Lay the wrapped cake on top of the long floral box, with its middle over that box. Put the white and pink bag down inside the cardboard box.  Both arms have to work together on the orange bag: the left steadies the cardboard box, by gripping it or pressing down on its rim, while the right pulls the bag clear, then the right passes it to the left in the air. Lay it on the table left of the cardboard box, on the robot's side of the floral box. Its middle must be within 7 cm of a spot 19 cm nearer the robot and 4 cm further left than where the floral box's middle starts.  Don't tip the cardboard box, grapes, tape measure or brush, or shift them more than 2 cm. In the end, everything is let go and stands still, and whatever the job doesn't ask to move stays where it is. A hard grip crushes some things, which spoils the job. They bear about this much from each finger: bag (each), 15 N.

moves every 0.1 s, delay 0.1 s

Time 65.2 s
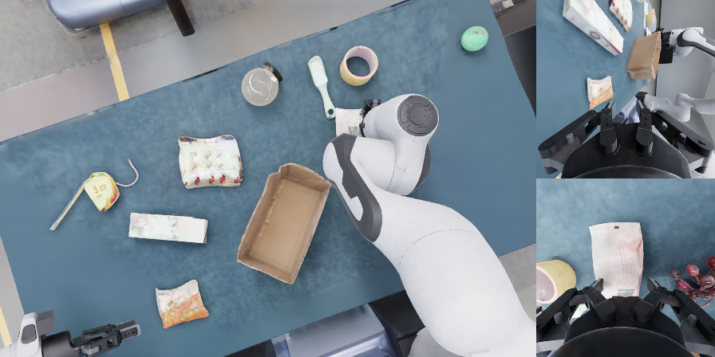C586 R559733292499599512500512401084e564598196 L429701179584551519550414510042e453583136

R503515505501498498500e487514504 L500491491
R502514503 L500494492
R501510501 L500496492
R500503501 L500497492
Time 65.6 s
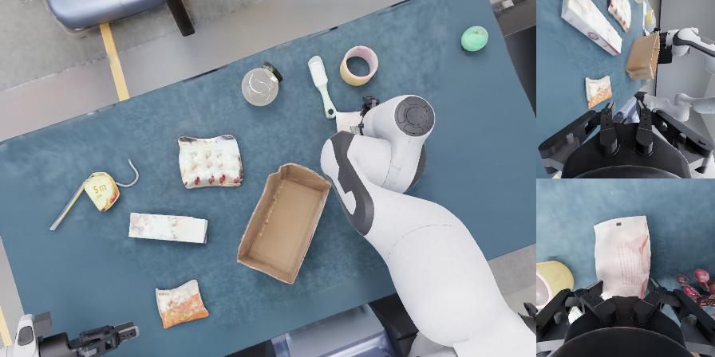C586 R560737293500599512502512401084e561601197 L429700179584551519550414510042e454582136

R498496501 L500497492
R498493502 L500497493
R498492502 L500498496
R498493502
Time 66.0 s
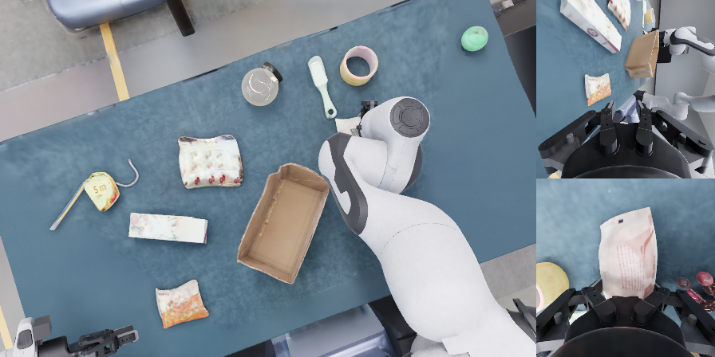C586 R560739292502599512502511401085e560603197 L429699177585550518549413510042e453582135

R498493502
R498493502 L501500502
R498494502
R498494502
